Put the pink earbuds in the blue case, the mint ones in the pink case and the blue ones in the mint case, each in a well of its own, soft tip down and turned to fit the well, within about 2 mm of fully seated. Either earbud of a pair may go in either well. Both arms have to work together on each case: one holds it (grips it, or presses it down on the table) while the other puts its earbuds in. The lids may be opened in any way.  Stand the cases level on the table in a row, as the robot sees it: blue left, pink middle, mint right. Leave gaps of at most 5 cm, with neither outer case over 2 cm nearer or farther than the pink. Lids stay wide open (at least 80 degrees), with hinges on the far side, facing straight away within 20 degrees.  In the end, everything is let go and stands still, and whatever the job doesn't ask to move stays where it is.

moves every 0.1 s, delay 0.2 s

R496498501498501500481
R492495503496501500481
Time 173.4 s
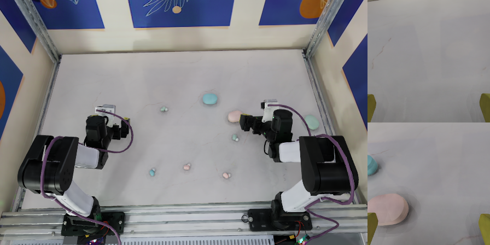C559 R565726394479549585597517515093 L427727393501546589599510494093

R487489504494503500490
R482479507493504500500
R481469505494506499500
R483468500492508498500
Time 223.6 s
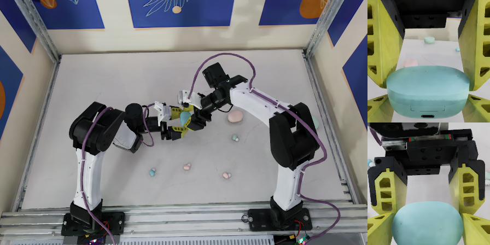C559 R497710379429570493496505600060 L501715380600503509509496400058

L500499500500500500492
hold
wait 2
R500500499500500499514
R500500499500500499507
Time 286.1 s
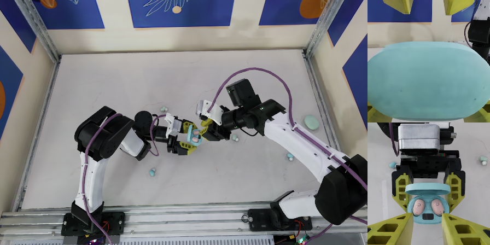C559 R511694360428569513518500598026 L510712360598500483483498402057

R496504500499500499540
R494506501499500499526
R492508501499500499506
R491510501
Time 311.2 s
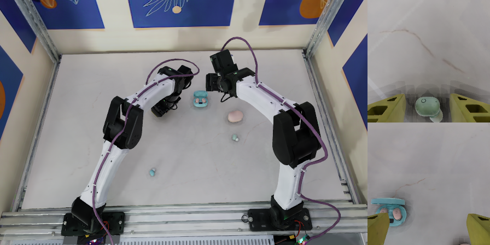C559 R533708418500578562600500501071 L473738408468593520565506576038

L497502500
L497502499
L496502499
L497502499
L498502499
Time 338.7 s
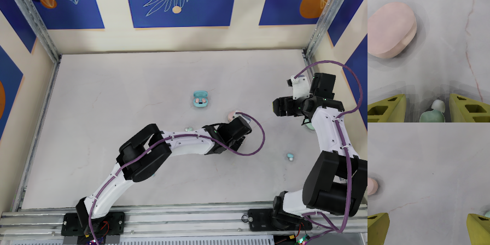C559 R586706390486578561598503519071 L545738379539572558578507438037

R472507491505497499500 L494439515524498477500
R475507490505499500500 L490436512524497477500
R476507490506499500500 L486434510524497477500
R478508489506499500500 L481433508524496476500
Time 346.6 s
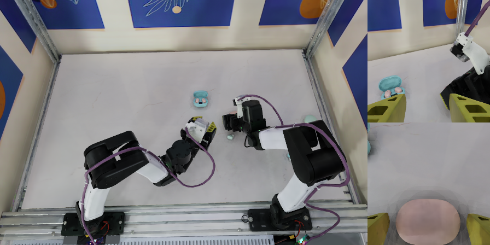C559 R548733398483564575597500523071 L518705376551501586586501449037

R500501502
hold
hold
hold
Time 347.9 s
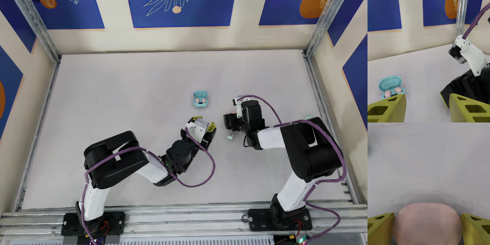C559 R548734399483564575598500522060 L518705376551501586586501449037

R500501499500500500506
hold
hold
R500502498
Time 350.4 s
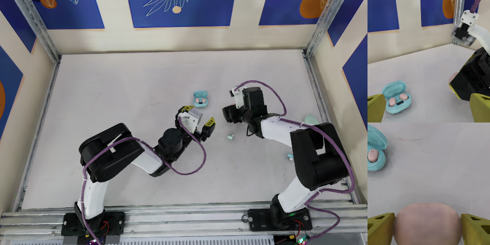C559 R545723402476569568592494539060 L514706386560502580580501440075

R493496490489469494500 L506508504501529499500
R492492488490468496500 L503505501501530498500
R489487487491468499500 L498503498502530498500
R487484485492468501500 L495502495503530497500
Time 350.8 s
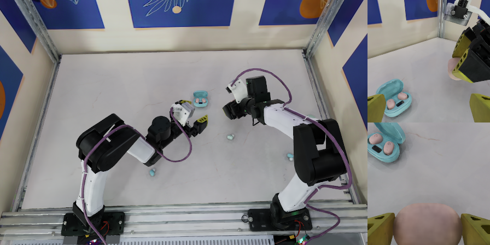C559 R544721403466576555579491560060 L510711392575506565565499424075

R484485483493467502500 L491503491503530497500
R482485482493467503500 L487503489503530497500
R477486481493467505500 L484502486503529497500
R473486481493468506500 L482501484503528497500
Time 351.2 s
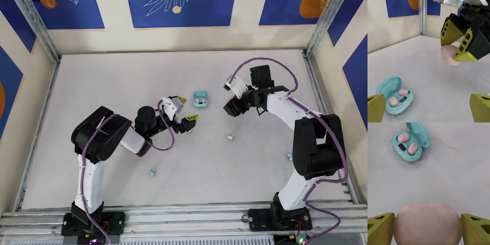C559 R540716403454578542560492580060 L503713393588505547547497412075

R467486479493468507500 L485502483503525497500
R462486478494469509500 L488503483503523498500
R457485475494469510500 L493503485502518498500
R453485472494468512500 L496503487501514499500
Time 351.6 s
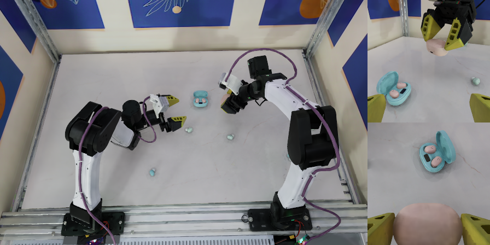C559 R533714403443578526537496593060 L495713392596503529529498404075

R453483471494469513500 L500503490501510499500
R455482471494470514500 L502504494500507499500
R458481470494472514500 L503504497500505499500
R461480470494474514500 L502504499500504499500
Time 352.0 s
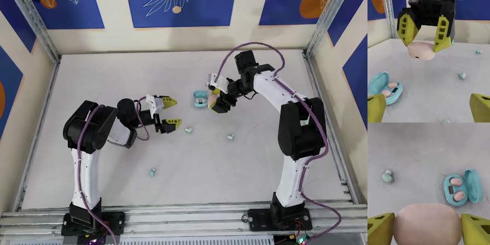C559 R519712400433573509510497599060 L494713389598502520520499402075

R473483473494481512500 L502505500499503499500
R477486475493486510500 L502505500
R480489477493490508500 L502504500
R478490480493492507500
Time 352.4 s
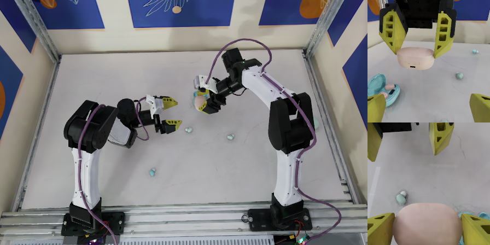C559 R509710396427568495491497600060 L494713389598501518518499402075

R479490482494493507500
R484489486494495507500
R488489490494496506500
R489490491494497506500
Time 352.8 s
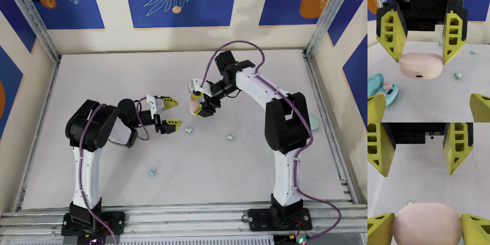C559 R504711393426567490485498599060 L494713389599500517517499402075

R487491492495498506500
R486490490495498506500
R486491490494498505500
R489492490494498505500
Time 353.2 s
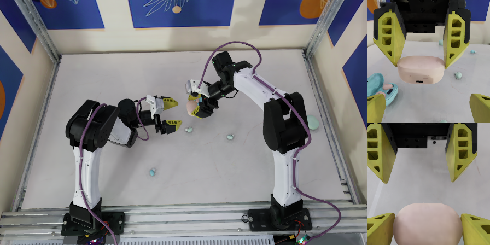C559 R502711393426566490485498599060 L494714389599501517517499402075

R493493491494498505500
R495493492494499504500
R496493491493499504500
R497494491493499504500
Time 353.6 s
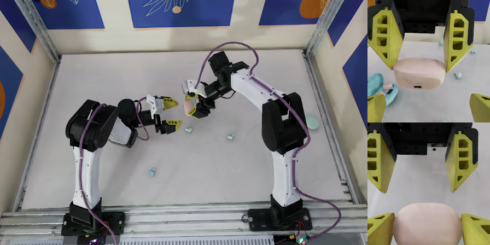C559 R500711392425566490484497599060 L494714389599501517517499402075

R497494490493498504500
R497494491494498504500
R498495493495498503500
R499496495496499502500
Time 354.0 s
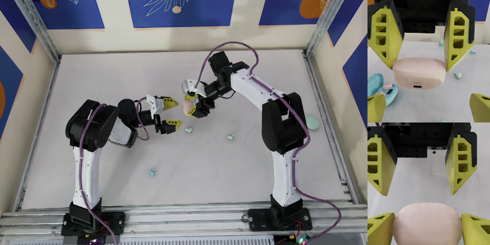C559 R499710392424564488484499599060 L494714389599501517517499402075

R500496497
R501497498
hold
hold
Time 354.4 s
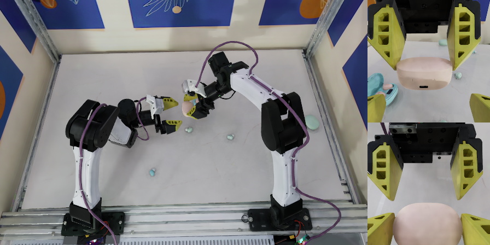C559 R498709390423562485483502599060 L494714389599501517517499402075

hold
R501499502
R501500502
hold
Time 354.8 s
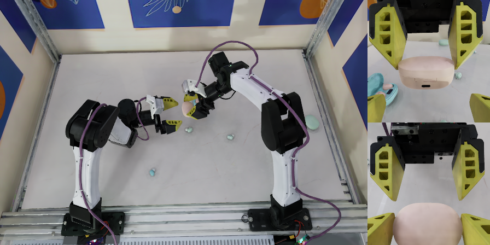C559 R499709390423562485483503599060 L494714389599501517517499401075

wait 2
L506501502
L512501503
L511501503
L513501503
L512502504
L512502505
L511503504
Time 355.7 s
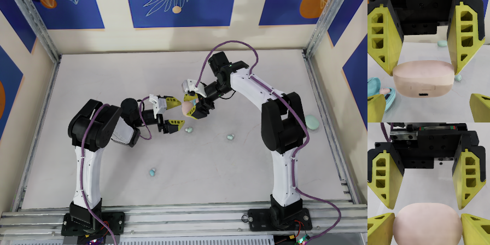C559 R499709390423562485483503599060 L498713389599500516516500401075

L510503504
L510503505
L510502505
L509502505
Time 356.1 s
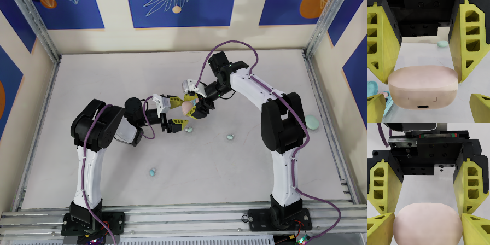C559 R499709390423562485483503599060 L501713390599500516516499401075

L506503504
L504503503
L503503502
L503502502
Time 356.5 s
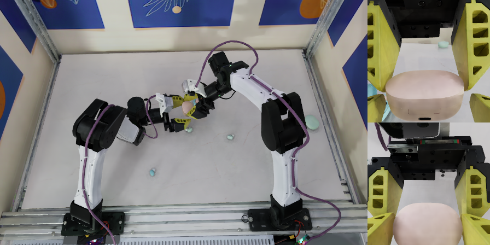C559 R499709390423562485483503599060 L502714390599500516516499401075

L503502502
L502502502
L502501502
hold
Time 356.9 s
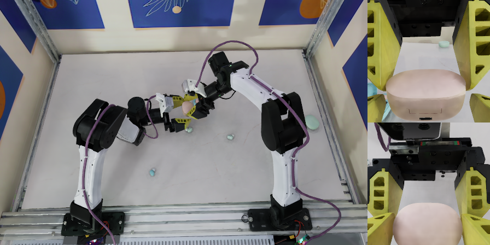C559 R499709390423562485483503599060 L503714390599501517517498401075

hold
hold
hold
L500500499501500500492
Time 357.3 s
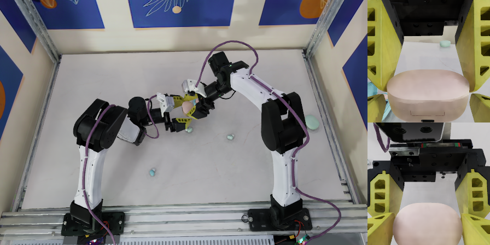C559 R499709390423562485483503599060 L503714391598501517517498402075

L500500499501501500492
L500500499501501500484
L500500499501501500484
L500499499500501500484
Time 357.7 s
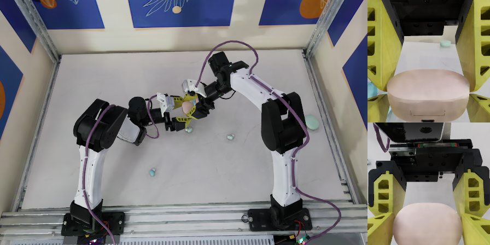C559 R499709390423562485483503599060 L503714391598501517517498402062

L500499499500500500484
L500499499500500500492
L500499499500500500492
L500499499500500500492
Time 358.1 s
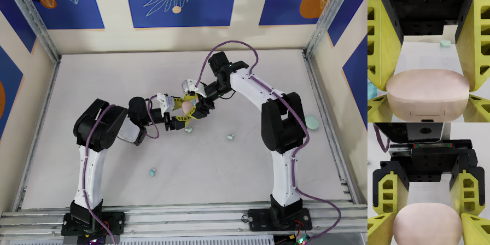C559 R499709390423562485483502599060 L503714391598501517517498402058

hold
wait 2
R500500500500500500514
R500500500500500499507
hold
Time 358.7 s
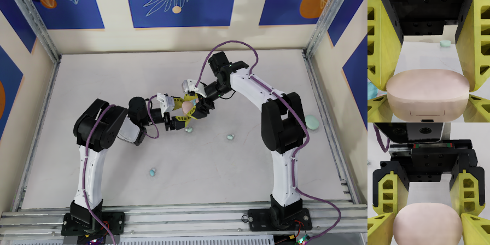C559 R499709390423562485483502599064 L503714391598501517517498402058

hold
hold
hold
hold
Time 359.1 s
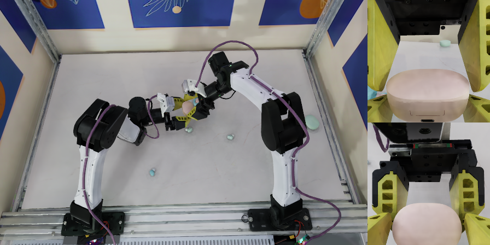C559 R499709390423563486483502599067 L503714391598501517517498402058

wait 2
R510499502
R520499504
R517499502
R520499506
R517499505
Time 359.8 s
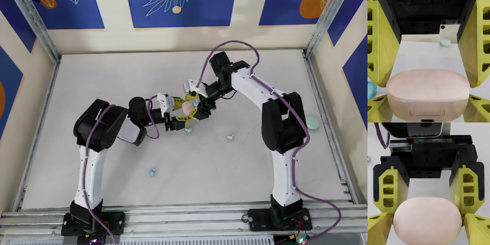C559 R502710391424563486484503599067 L503715391598501517517498402058

R513499504
R507502505
R502503506
R499503507
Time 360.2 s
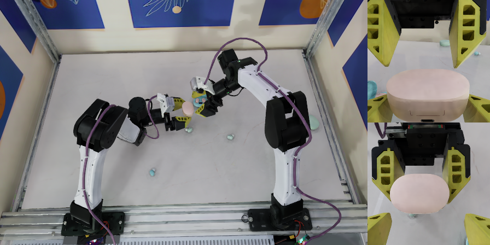C559 R507709394424564487484501599067 L503715391598501517517498402058

R499503506
R500502505
R500502505
R500502506
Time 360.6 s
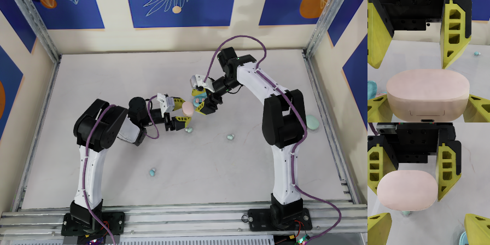C559 R506710397424564487483501599067 L503715391598501517517498402058

R500502504
hold
hold
hold
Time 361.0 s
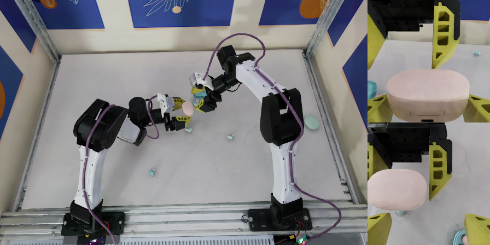C559 R506710399424564487483501599067 L503715391598501517517498402058

hold
hold
R496501498
R492502498
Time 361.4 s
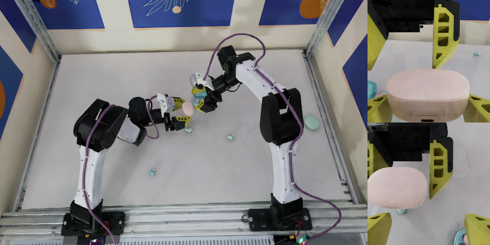C559 R506711399424564486483502599067 L503715391598501517517498402058

R493501498
R494501499
R496501500
R495501500
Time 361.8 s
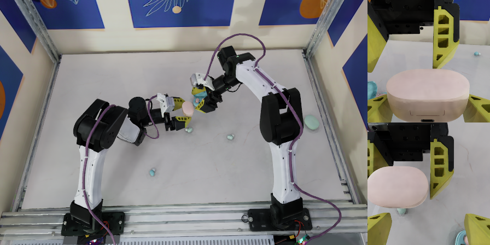C559 R506711399424563485483502599067 L503714391598501517517498402058

R496501500
R496501500
R494498500
R493494499
R491489499
R488483499
R486481498
R483482495
